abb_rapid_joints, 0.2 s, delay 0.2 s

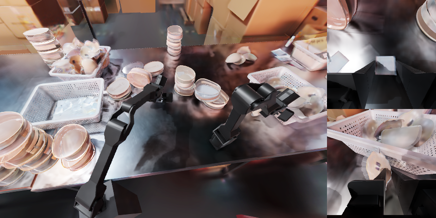R joints -93 79 32 10 -16 -12, 29 -678 87, 23 -78 -58, -96 -29 1, 10. L joints -51 149 128 -37 -12 -18, 417 -154 14, 49 -28 -82, -50 -87 0, 44. Camera -135 72 667, 55 -26 -79, -43 -90 0
T_ROB_R: MoveAbsJ [-92.9,79.1,31.8,10.0,-15.7,-12.0], vmax, fine, tool0;
T_ROB_R: g_MoveTo 10.4;
T_ROB_L: MoveAbsJ [-51.4,148.6,128.3,-36.9,-12.1,-18.1], vmax, fine, tool0;
T_ROB_L: g_MoveTo 44.1;

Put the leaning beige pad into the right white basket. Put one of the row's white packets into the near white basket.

T_ROB_R: MoveAbsJ [-92.5,72.6,29.8,5.3,-15.5,-11.8], vmax, fine, tool0;
T_ROB_R: g_MoveTo 0.1;
T_ROB_L: MoveAbsJ [-51.6,147.1,129.4,-39.8,-12.6,-18.1], vmax, fine, tool0;
T_ROB_L: g_MoveTo 39.3;
